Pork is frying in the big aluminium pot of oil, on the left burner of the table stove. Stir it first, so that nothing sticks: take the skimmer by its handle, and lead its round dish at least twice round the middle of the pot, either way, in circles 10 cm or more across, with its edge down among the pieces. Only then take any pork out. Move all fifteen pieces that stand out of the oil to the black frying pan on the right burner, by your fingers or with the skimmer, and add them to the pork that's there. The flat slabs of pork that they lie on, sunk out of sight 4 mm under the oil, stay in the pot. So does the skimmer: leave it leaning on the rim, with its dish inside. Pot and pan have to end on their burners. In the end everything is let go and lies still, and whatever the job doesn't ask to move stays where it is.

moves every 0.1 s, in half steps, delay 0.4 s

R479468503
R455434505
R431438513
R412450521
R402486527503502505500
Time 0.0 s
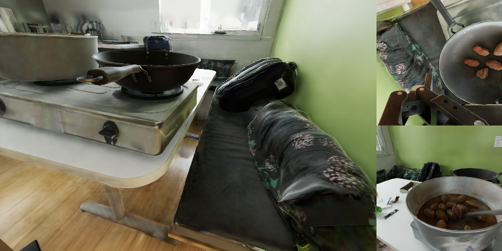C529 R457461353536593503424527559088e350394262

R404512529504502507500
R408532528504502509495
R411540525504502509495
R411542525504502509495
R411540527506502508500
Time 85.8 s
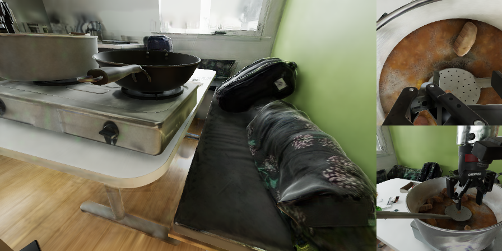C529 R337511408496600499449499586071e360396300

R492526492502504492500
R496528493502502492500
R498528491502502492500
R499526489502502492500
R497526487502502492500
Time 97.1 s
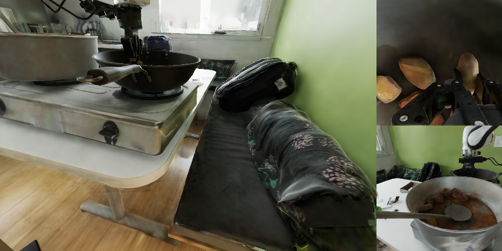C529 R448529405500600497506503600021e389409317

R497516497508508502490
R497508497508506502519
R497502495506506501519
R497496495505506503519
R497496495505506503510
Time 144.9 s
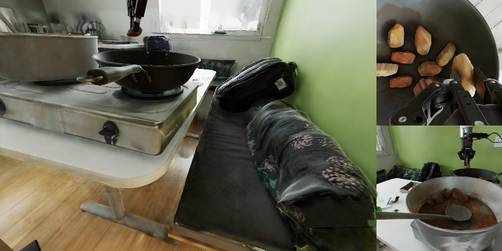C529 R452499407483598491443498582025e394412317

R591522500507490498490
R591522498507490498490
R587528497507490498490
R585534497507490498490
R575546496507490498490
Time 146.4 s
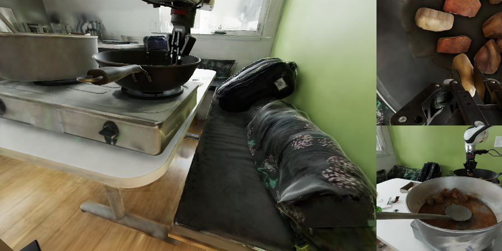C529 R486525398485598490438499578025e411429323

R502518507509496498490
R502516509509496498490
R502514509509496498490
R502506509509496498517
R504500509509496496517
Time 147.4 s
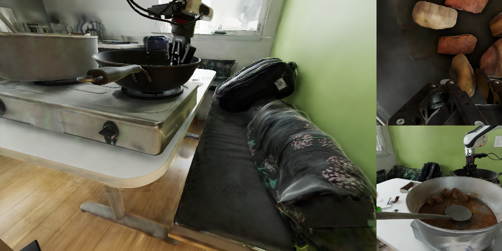C529 R486531398486598490438499578041e412431323

R492492500
R492492498
R496494499
hold
hold
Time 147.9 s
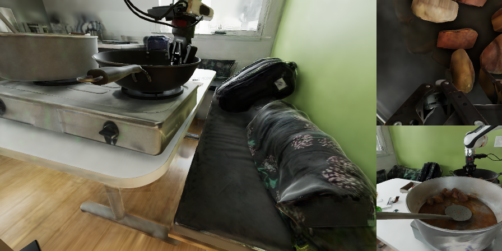C529 R487531399488599493436498577042e412430323

R500504502
R500504502
hold
hold
hold
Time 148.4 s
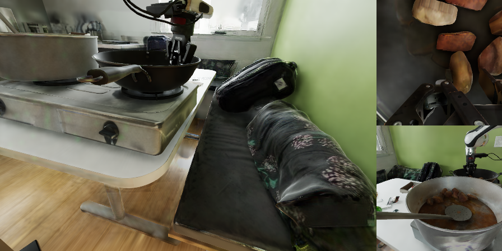C529 R486530399487599493436497577042e411429322

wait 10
R503472505
R505444505
R482414514500498500500
R452392519500494502500
R424400522502486500500
R406418522502480499500
R420450507500482498500
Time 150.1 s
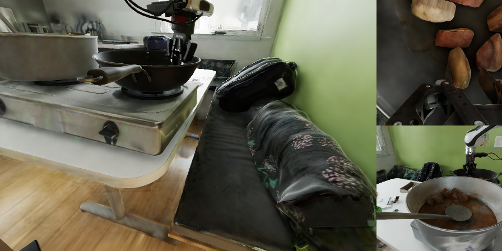C529 R488526400488599495436496576042e410427322

R418466498500480498500
R420472496503478495500
R440480493503482495500
R431474495504480493500
R424468497504476493500
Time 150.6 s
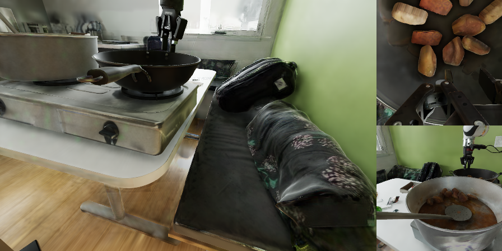C529 R476512408489599498429494570042e404420320

R439474495502482492500
R433470497502480490505
R428468500503476488505
R444476494502480490500
R437472496503480488500
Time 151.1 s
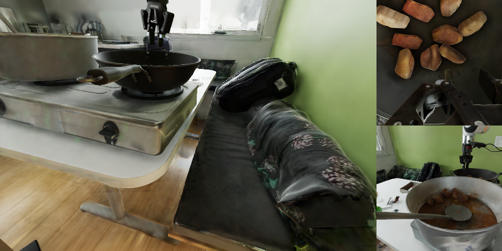C529 R464508411491600501420492560042e398413316

R433468497503476488500
R448476493501480488500
R439472497501478488500
R434468500501476486500
R450476496501482488500
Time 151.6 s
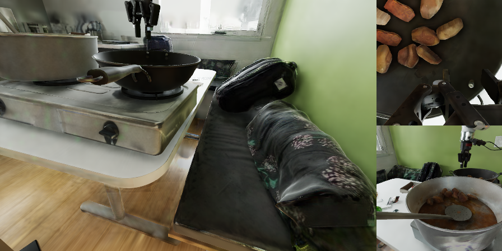C529 R453503415494600505413492549048e392408313

R443472498501480486500
R436468498502476484500
R452476496501480486500
R443472498502478484506
R438470501502476484506
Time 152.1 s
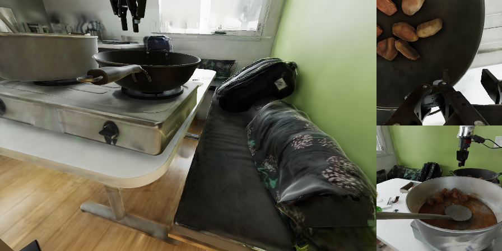C529 R441498419496600508408493539048e386404310

R453476497500480485500
R444472500502478484500
R439470503502476484500
R455478499501482486500
R446478501502480484500
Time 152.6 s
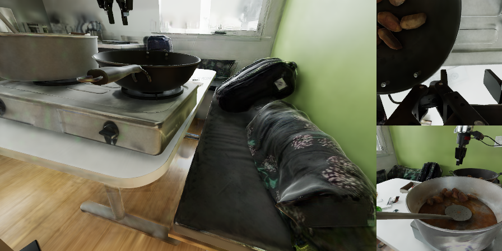C529 R429493422500599511403497526054e381401307

R441480504502478482500
R430484507502474482500
R421488511503472480500
R419494511503472480505
R421502511503472480505
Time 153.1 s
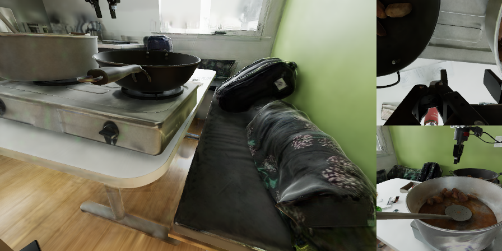C529 R419489426503599514401501514054e376399304

R423510510503472480500
R425516510503472480500
R427524511503472480500
R429530511503472480500
R433536512503472480500
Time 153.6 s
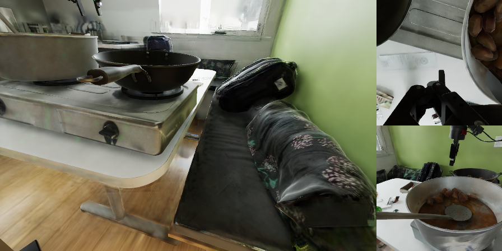C529 R402489431508598518400509498059e372398303

R434542514503474480500
R434546516503474480505
R433548520505476481505
R455536515504484484500
R459532514503486486500
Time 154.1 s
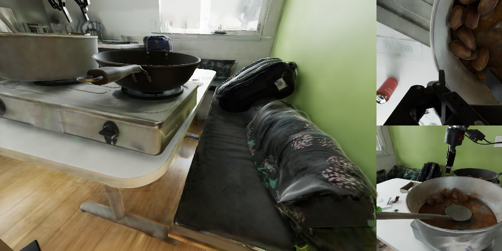C529 R387495434513597522404518480059e369398304

R466528514503486486500
R465526516503488488500
R470520511502492490500
R481522512502496492500
R491522512501498494500
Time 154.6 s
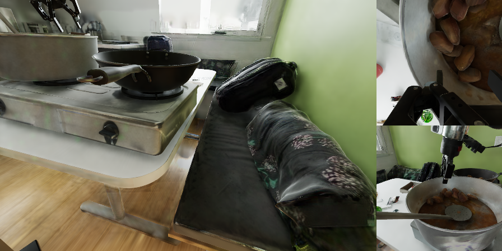C529 R376502437518595526409525468064e368399307

R495522513501500494500
R497520514
R496518516
R496516516
R496516517
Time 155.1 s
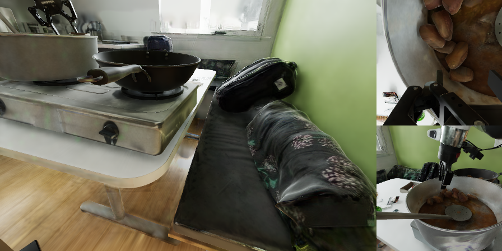C529 R372506438518595526411527464064e368401310

R498512518503502495500
R498508516503502495500
R500502515
R502498515
R503496513
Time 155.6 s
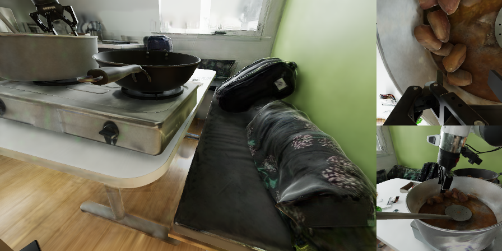C529 R371510439519595526411527464064e369402312

R503496513
R501498511
R502500509
R503500505
hold
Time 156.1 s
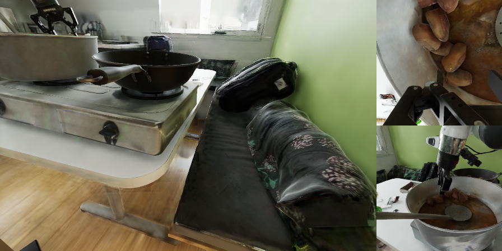C529 R371511440520594527411529464064e369402313

hold
hold
hold
hold
hold
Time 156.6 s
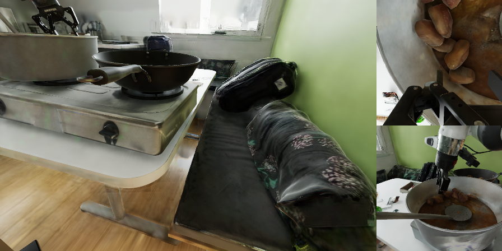C529 R372511441521594527411530465064e369403314

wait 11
R501510502501506502500
R502520509503514505500
R504540517504520507500
R508558527506522508500
R508568533504516507500
R509570537505508505500
R505552536505504505500
R504544534505502503500
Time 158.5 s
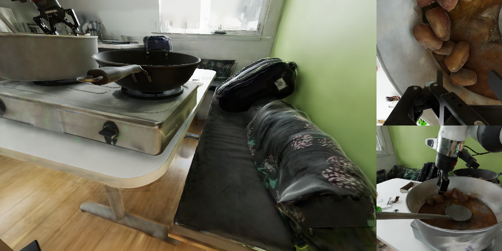C529 R372514441522594526408529472064e370404316

R502536532507500504500
R501534529508500502500
R501530527506500501500
R500524525504498507500
R499520527503498511500
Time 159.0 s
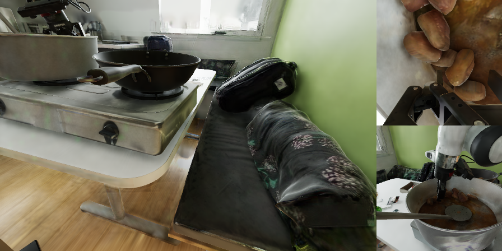C529 R374523444521595525407527476064e372408322

R500516525501498521493
R501516521497496530493
R499514520496494534488
R499514520496494534493
R498516516498496524489
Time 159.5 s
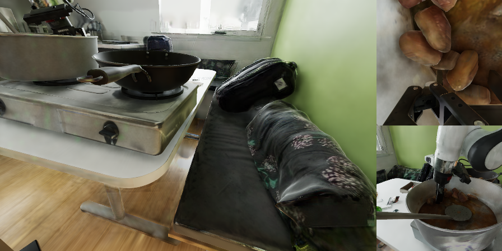C529 R375527445520595525406526476062e373410324

R495522513498496518494
R492518508499498512460
R488516505499498510460
R491516504499498510460
R491514504500498508468
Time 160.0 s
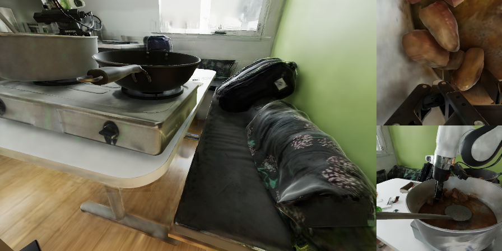C529 R376528447506597523404512474044e378412325

R491514504500498508468
R491514504500498508468
R491512504500498508490
R491512504
R491510504
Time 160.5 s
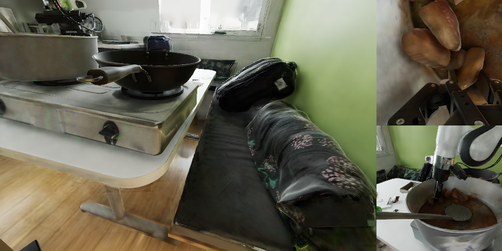C529 R376528447505597523404511474033e379412326

R491510504
R491510504
R491510504
R492482498
R492454490
